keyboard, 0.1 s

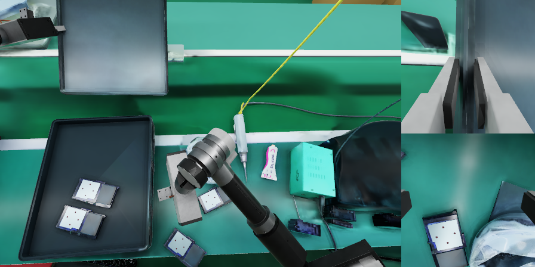R -41 606 88, -14 99 4, -26 -7 96, 76. L -414 454 549, 29 52 80, 93 -34 -12, 9. Camera 741, 3 91 42, 100 -4 0

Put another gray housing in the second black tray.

R> d24 f5 s4 k1 q3 l2 L> x9
